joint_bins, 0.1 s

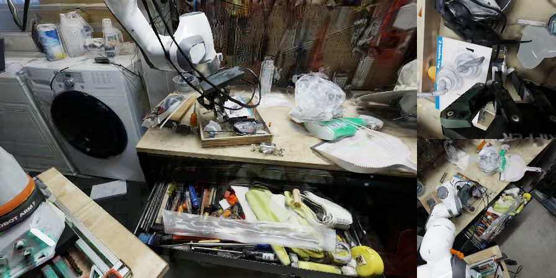R joints -12 20 1 -121 -12 158 -60, 626 -129 49, 22 -14 -96, -83 50 -26, 25. Camera 35 -515 438, 65 48 -60, 59 -81 -1

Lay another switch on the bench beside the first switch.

129 132 130 138 132 115 127 76
